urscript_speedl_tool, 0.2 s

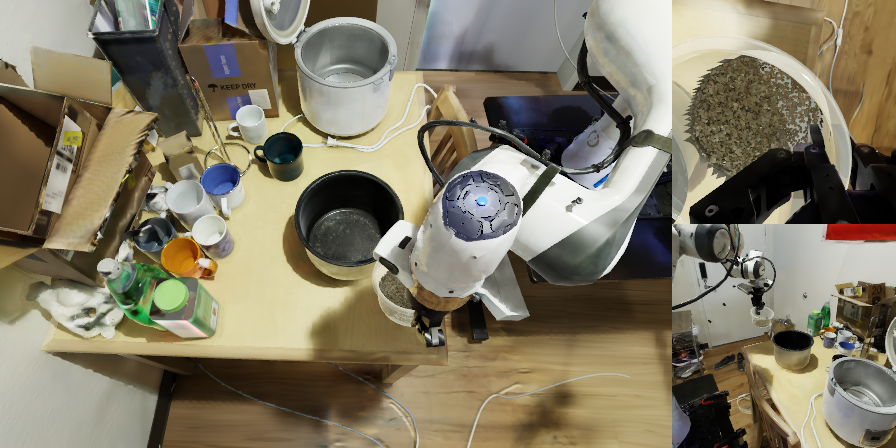R 133 643 153, 1 100 -7, 9 -7 -99, 10. Camera 887, 0 89 45, 100 0 0

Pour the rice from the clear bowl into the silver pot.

speedl(in_tool([-0.013, -0.013, -0.004, -0.07, -0.02, 0.03]), a=5)
rq_move(227)
